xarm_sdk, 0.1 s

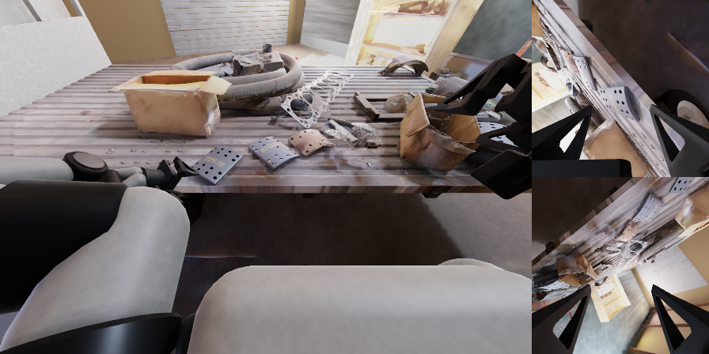R 325 -256 394, 79 4 -62, 30 85 44, 89. L 438 300 122, 52 -48 -71, -36 63 -69, 89. Base. Camera 65 61 536, 70 0 -72, 0 -100 0
right.set_servo_cartesian([325.3, -255.8, 393.6, 144.4, 40.8, 135.3])
right.set_gripper_position(843)
left.set_servo_cartesian([437.9, 300.5, 122.2, -135.7, 8.7, -141.7])
left.set_gripper_position(845)
base.move(0.0, 0.0, 0.0)

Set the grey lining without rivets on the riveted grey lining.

left.set_servo_cartesian([458.6, 323.4, 132.7, -126.8, 7.4, -133.9])
